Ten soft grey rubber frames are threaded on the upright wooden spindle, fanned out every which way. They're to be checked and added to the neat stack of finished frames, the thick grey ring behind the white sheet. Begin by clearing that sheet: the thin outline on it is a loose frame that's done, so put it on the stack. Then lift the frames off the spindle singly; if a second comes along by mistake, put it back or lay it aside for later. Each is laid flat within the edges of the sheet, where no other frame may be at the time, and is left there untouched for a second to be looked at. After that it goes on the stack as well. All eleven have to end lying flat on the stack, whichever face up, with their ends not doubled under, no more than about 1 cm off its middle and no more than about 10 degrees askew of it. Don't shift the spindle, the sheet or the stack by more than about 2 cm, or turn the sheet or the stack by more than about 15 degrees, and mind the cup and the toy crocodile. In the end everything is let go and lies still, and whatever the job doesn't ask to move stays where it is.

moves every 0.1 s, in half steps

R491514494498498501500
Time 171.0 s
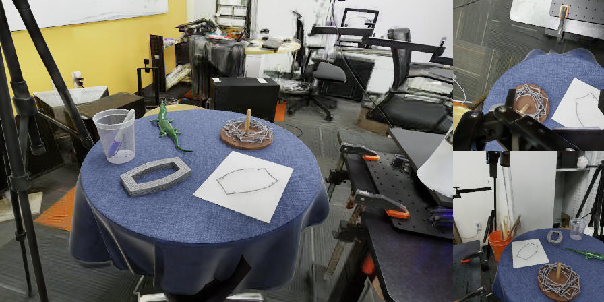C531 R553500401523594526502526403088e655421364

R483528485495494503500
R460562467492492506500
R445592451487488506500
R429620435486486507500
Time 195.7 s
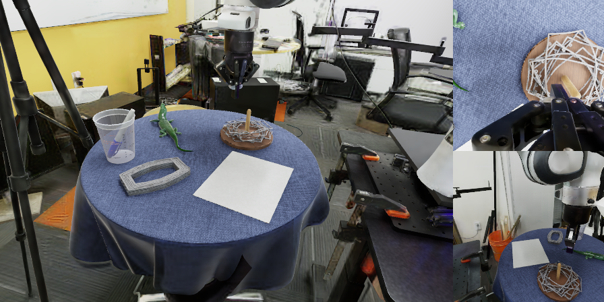C531 R511563433501600500589499545000e597428394

R499500503500514500514
R501500504500530500513
R506500508500548500510
R510500510500560500500
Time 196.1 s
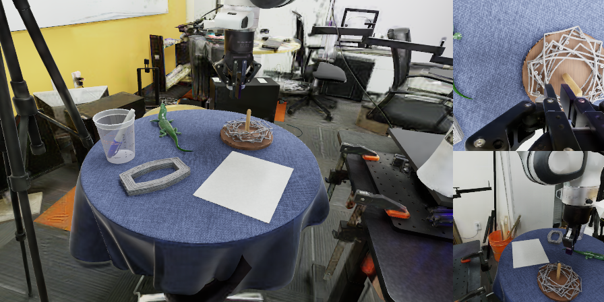C531 R511563434501600500594499534014e597428394

R515500514500572500500
R516500516500580500500
R517498515498590501500
R519498514499596503500
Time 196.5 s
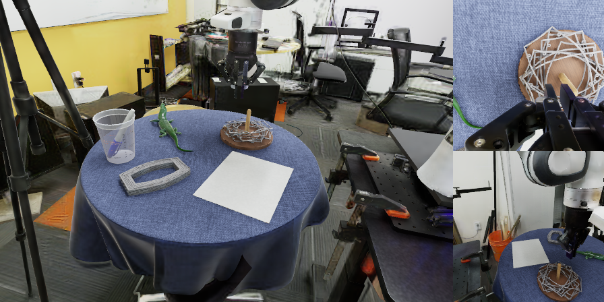C531 R514564437502600501599498490014e597428394

R522496514499604503500
R525496515499608503500
R526494516498612504500
R527494518498614504500
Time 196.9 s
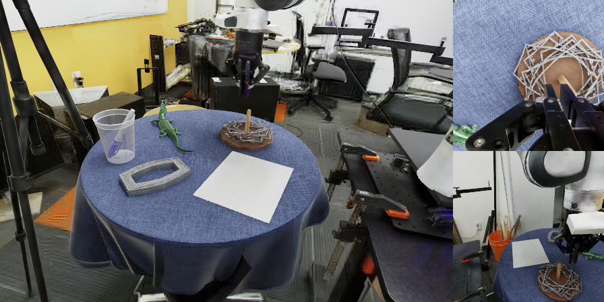C531 R518564441502600500579499439014e598427393

R523494516498616504500
R520494515498618504500
R516496509498616504500
R512496507499614503500
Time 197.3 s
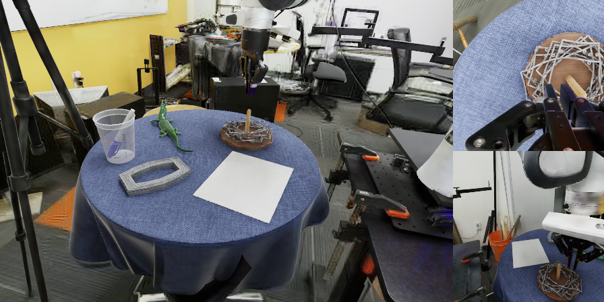C531 R521564445502600500531499405014e599426392

R509496503499612503500
R507496503499608503500
R506496501498602504500
R503494501498596504500
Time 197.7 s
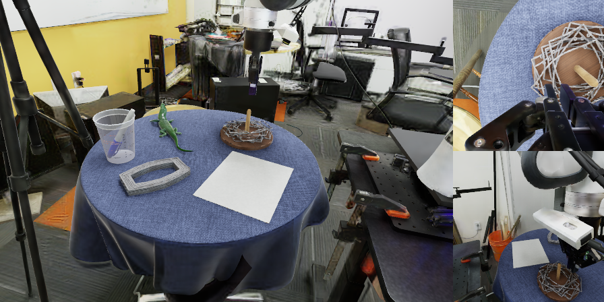C531 R523564447502600500477500403014e599426391

R502494499498588504500
R502494499498582504500
R501496497498570504500
R501496497499562503500
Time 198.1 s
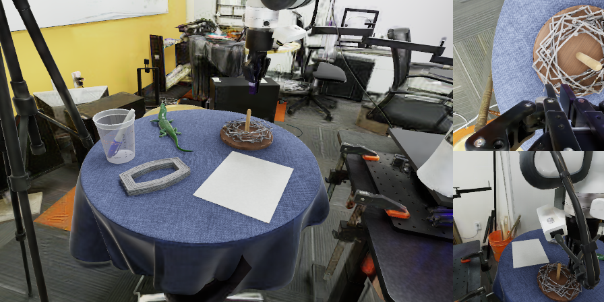C531 R524564448501600500441500419014e599426391

R499496496499542503500
R496496493498524504500
R496496493498512504500
R496496493497508502500
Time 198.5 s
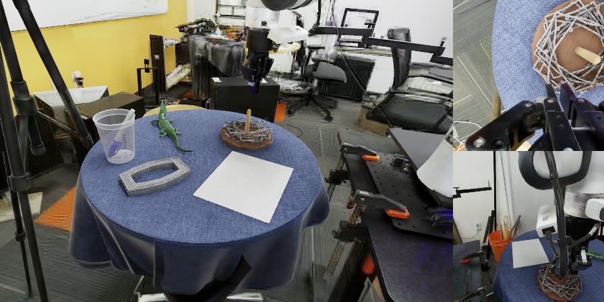C531 R524564448500600500432501427014e599426391

R497496495497506502500
R496496493
R497496495
R499498496
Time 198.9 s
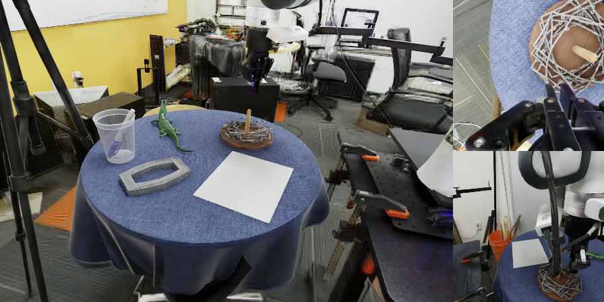C531 R524563448499600499430499429014e599426390

R501498497
hold
hold
hold
R500518500
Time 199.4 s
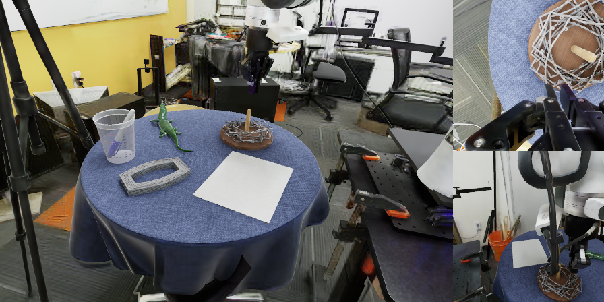C531 R524563448499600499429499429014e598426390

R497536502
R495566506
R490594510
R488602511
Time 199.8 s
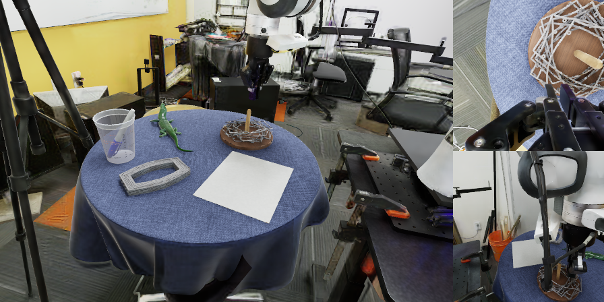C531 R525570447500600498430498429014e595428391

R488598511
R485580510
R482562510
R479546512
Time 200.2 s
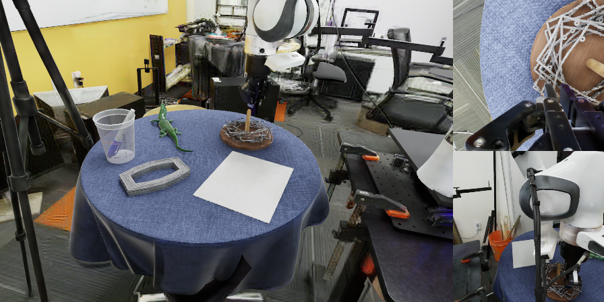C531 R525580447501600499430500429014e589432394

R480538513
R480528513
R482522512
R482518512
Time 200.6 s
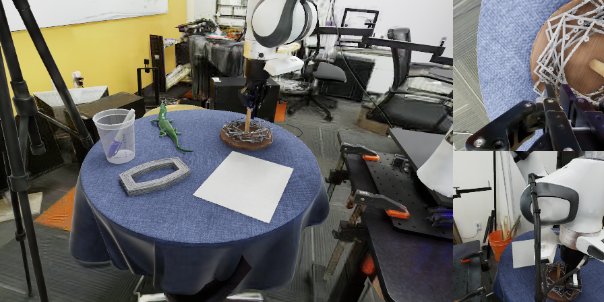C531 R525583447501600499430500429014e587434395

R482516512
R481514511
R481514511
R485514510
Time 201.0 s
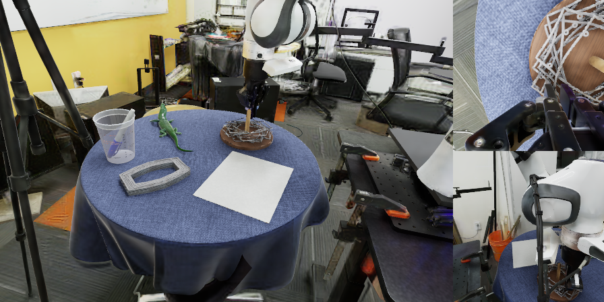C531 R524583448500600499430499429014e587434396

R490512507
R495508503
hold
hold
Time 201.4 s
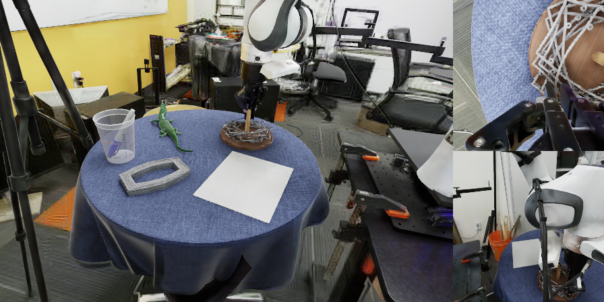C531 R523585449500600499430499429014e586436397

R502496499
R502496499
R502496499
R503496498
R503496498
R503496498
R503496498
R503496498
R503496498500500500486
R503496498500500500486
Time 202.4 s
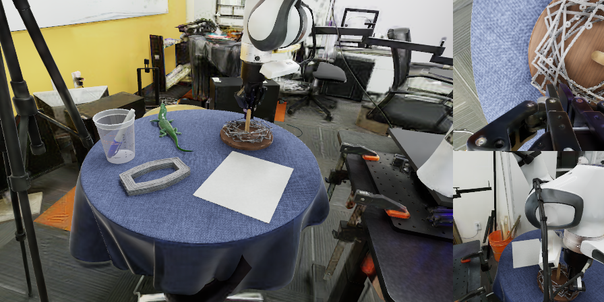C531 R522585449499600499430499429007e586436397

R503496498500500500490
R503498498
R505486497
R505476497
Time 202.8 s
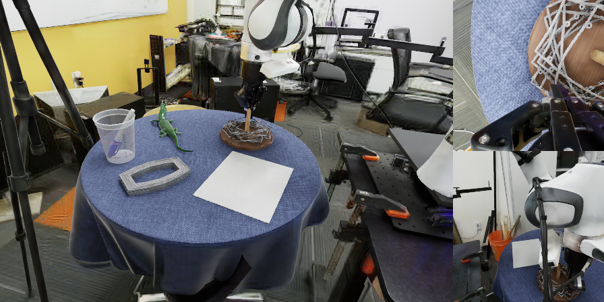C531 R522584449499600499430499429003e586435397

R505448497
R506424498
R508402497
R511388498
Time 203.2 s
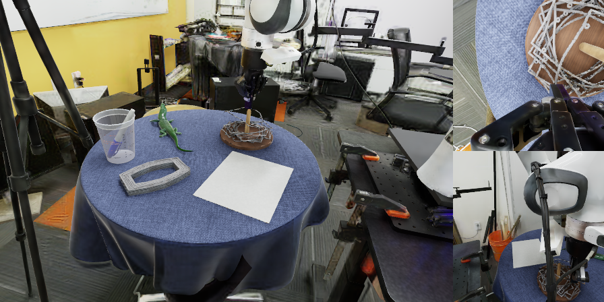C531 R521576449497600499430497429003e590432395

R514406495
R515430494503500493498
R517462496503500493498
R517488496504502492498
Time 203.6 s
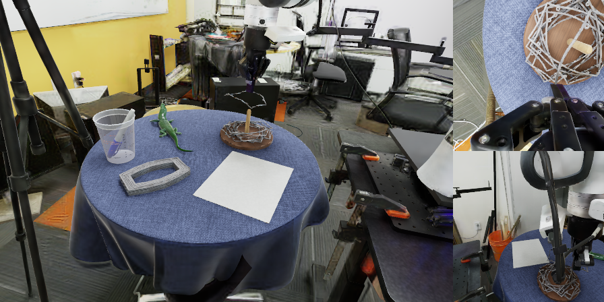C531 R521563448496600498431496428002e598426391

R513500498503502491498
R512504499503502491498
R509504503502502492498
R509502503503502493498
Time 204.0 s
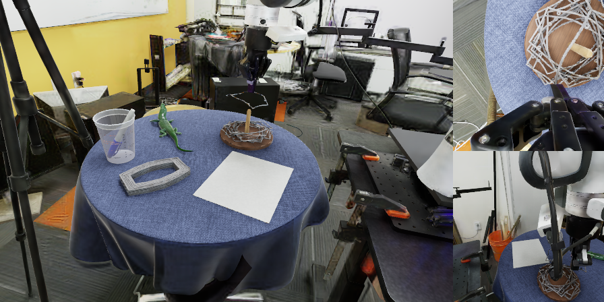C531 R522563448497600498430497428002e599426390

R506502505503502493498
R502500503
hold
R497500502
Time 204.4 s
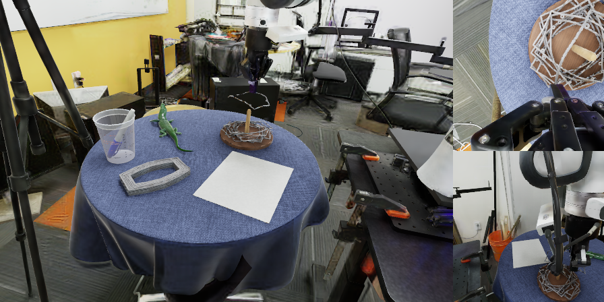C531 R523563448500600499430499429002e598426390

R495500503
R496500505
R497500502
R497502502
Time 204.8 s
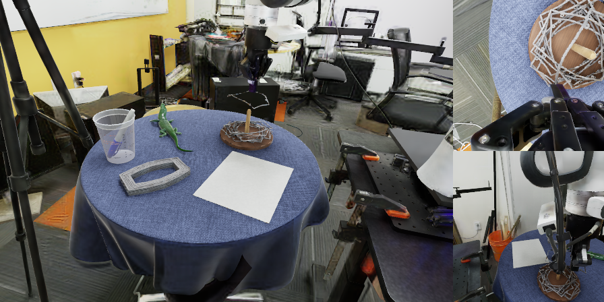C531 R523563448500600499430499429002e598426390

R498504501
R498504501
R498504501
hold
hold
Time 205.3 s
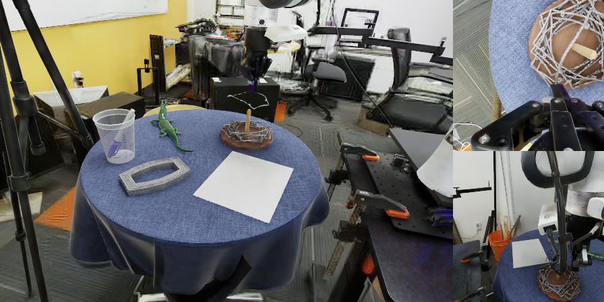C531 R523563448500600499430500429002e598426390

hold
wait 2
R496500483500482500498
R493500468500464500498
R485500428498440501498
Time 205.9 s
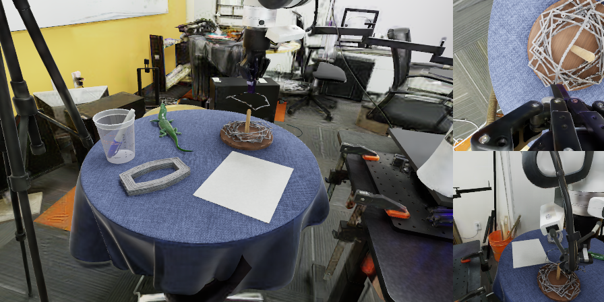C531 R522563447500600500437500422002e598426390

R480500395498422501498
R476500362499406503498
R476498340499394503498
R477508334499386506498
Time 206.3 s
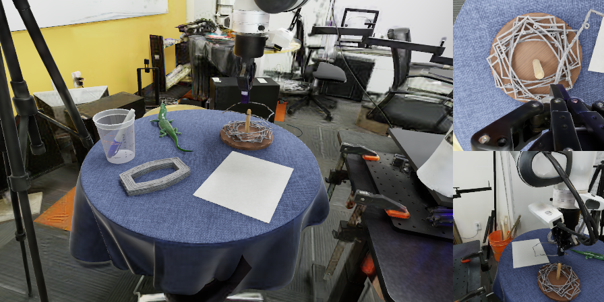C531 R516565426503600498479499402002e597426386

R479520338500382507498
R481540348500384507498
R483558357502386506498
R480574364502394506498
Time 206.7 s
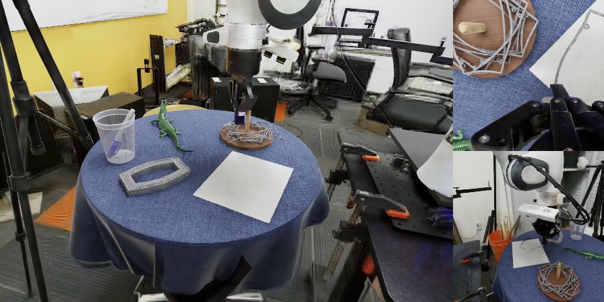C531 R512571402503600499537498407002e595426382

R475586367499402506498
R477592388499422506498
R478592411498438504498
R481578447499460506498
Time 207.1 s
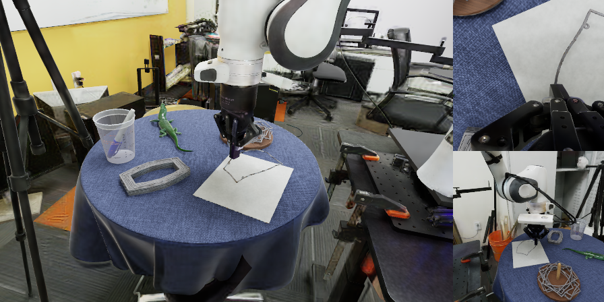C531 R510584384503600500569498428002e586431380

R482566474499478506498
R483546492499488506498
R486534500499494506498
R486518505499496506498
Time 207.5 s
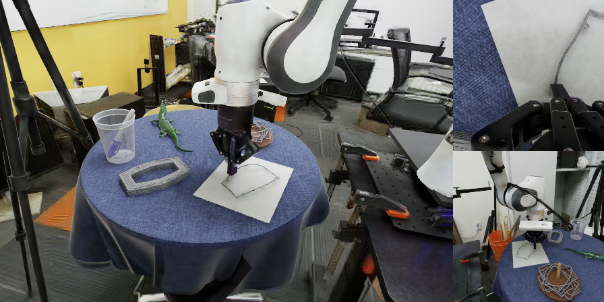C531 R510591381504600500573497432002e580435381

R488508503499496506498
R488504503500496507498
R488504503500496507498
R489504502500496507498
R489504502499496506498
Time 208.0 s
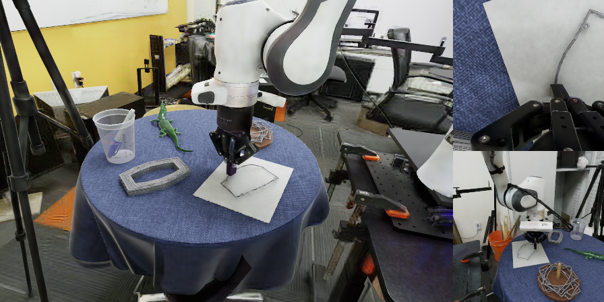C531 R509592381503600500574498433002e579436381

R492504503499496506521
R497504502499498503521
R498504501499500503518
R502500499500500500509
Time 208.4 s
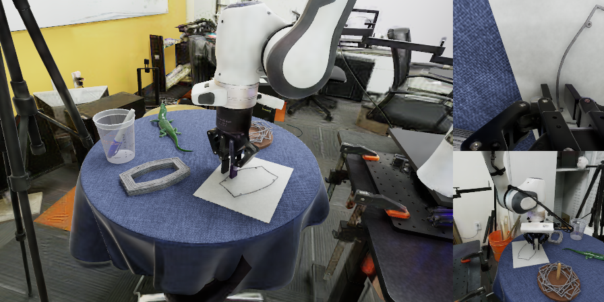C531 R508593382501600499575499433023e578437381

R504480495
R505462494
R532450469500508500500
R559442441499518498500
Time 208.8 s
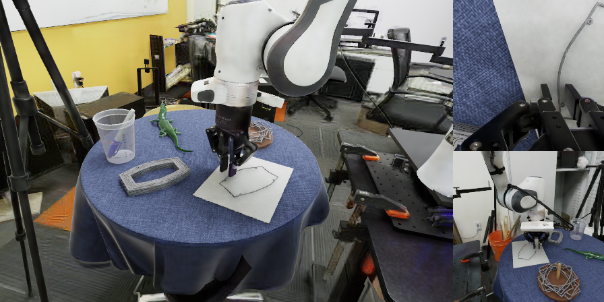C531 R507591381499600500574500433023e580435380

R583450422499534496500
R594458414499548496500
R581468431499552498500
R565474453499552498500
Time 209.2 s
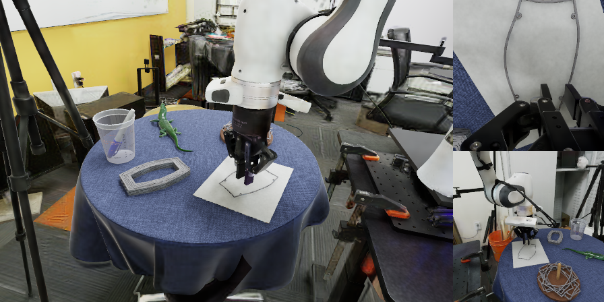C531 R516587370501600500563499422023e585431375

R544480480500538500500
R528482495500526500500
R520484501500516500500
R517486500498512501500
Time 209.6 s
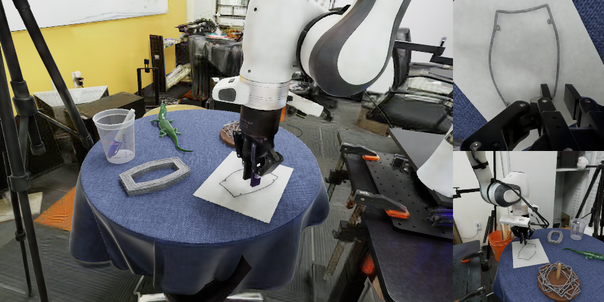C531 R519586368501600500553500415023e588429373

R516486499498510501500
R517486496498508501500
R515486497500506500500
R509490496
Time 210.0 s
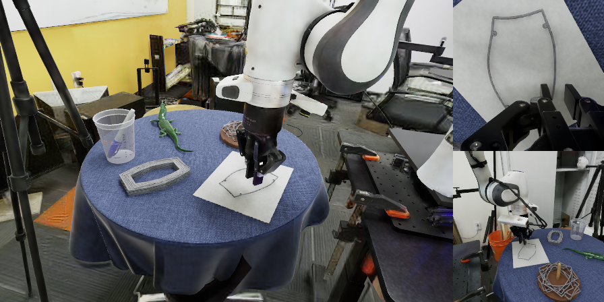C531 R521585368500600499550499413023e589428373

R505494497
hold
hold
hold
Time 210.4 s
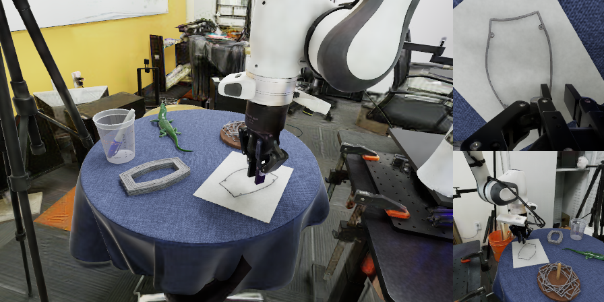C531 R521584368500600499549500413023e590427373

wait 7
R501516502
R504530502
R502540503
R498546501
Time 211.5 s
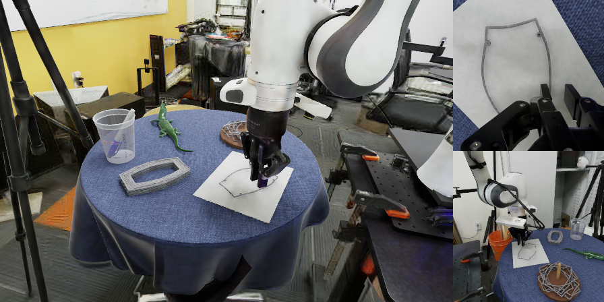C531 R523588368502600499549499413023e588429373

R490542500
R487536499
R484522498
R484512501
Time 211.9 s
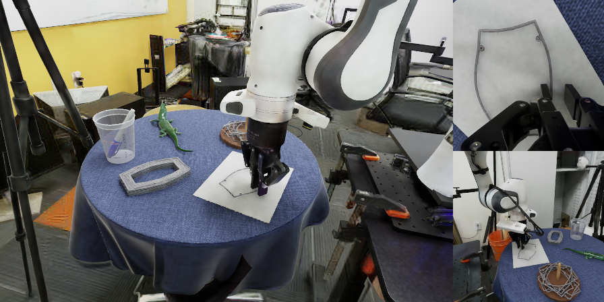C531 R524593368503600499549498413023e584431373

R484506501
R486502500501496504500
R486502500501496504500
R488502501
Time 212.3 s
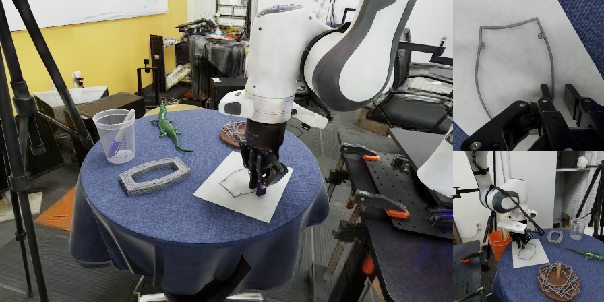C531 R523593368502600499550498413023e583432373

R490502500
R494502502
R497502502
hold
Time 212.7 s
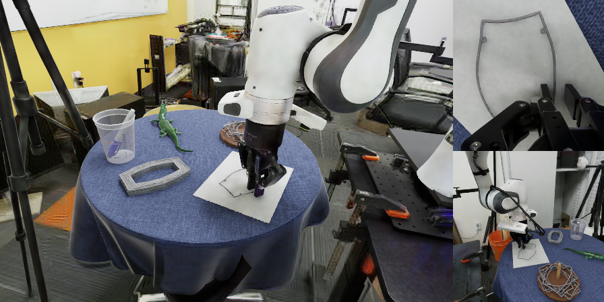C531 R522593368501600500550499414023e583432373

hold
hold
hold
hold
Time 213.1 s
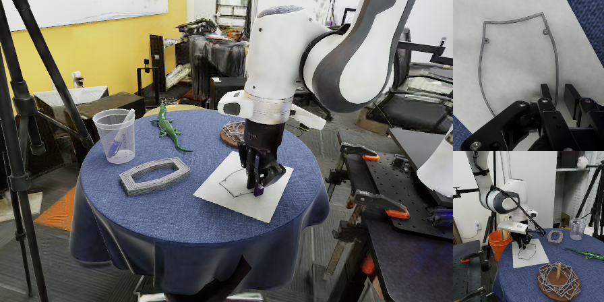C531 R522593368501600500550499413023e583432373

hold
hold
hold
R501500497500500500477
R503502498500500500477
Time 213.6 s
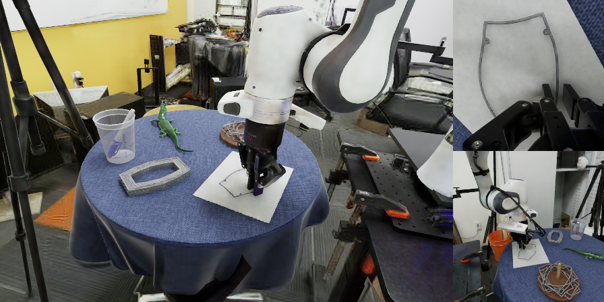C531 R522593368501600500550499413015e583432373

R501502497500500500481
R501502497498500501490
R501486497
R502470499
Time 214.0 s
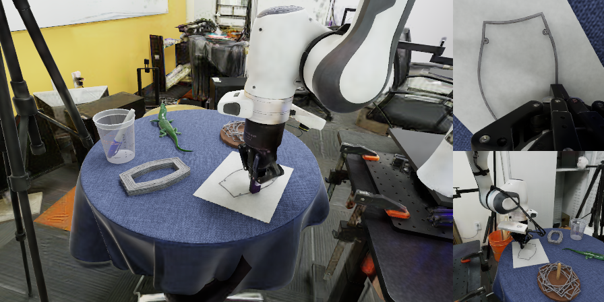C531 R522593368500600499550499414002e583432373

R494434499
R488402501
R442398501501502497498
R398408499
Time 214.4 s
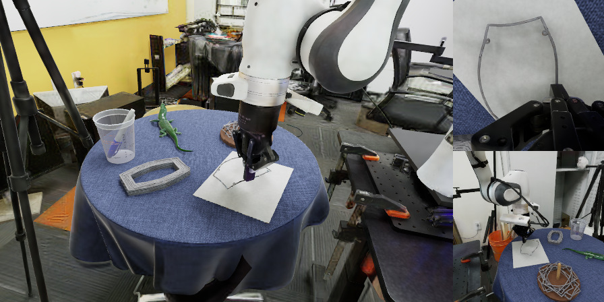C531 R515583368499600500550501413002e588429374

R357440496499504496498
R332472491498504494498
R320500487496506493498
R312518483496506493498
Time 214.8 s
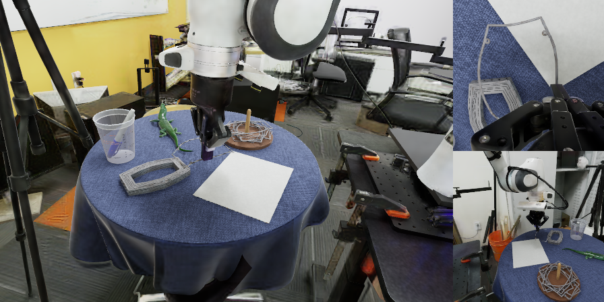C531 R491574370497600501549502413002e583432374

R334530480494506492498
R356534477496506491498
R401534478497504492498
R436532481497502492498
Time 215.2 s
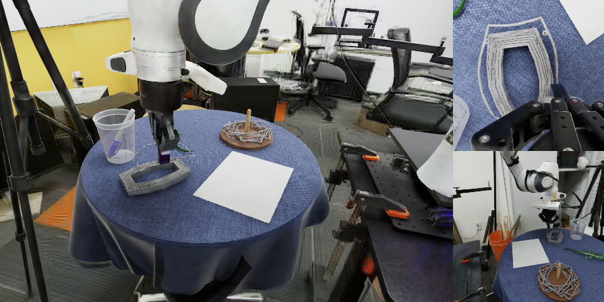C531 R472578369498600500547501412002e570444375

R469530483498502494498
R487528485498502494498
R495524486
R498522487
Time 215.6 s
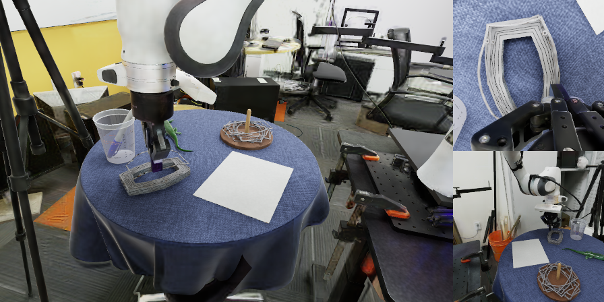C531 R469583368499600499546500411002e566448376

R498520487
R498518487
R498518487
R497520488
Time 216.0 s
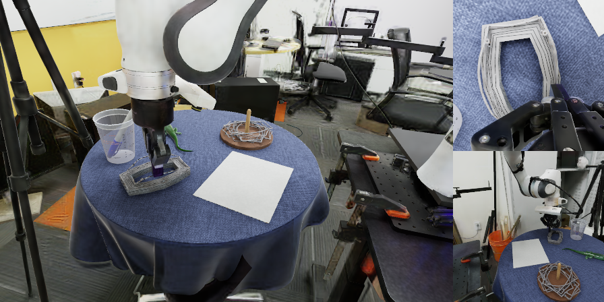C531 R469586368500600499546499411002e565450376

R495520489
R495520489
R493514490
R494508492
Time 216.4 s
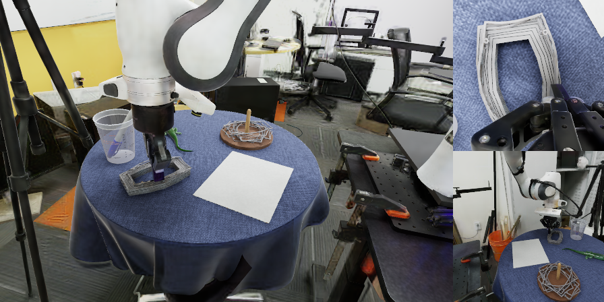C531 R469588368501600499546498411002e564451376

R494502492
R494500492
R494500492
R496500491
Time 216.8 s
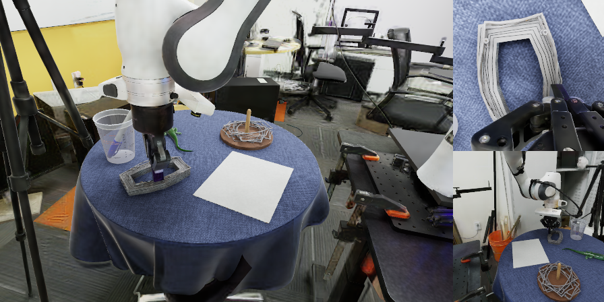C531 R469588368500600499546499411002e564452375

R496500491
R499502491
R499502496
hold
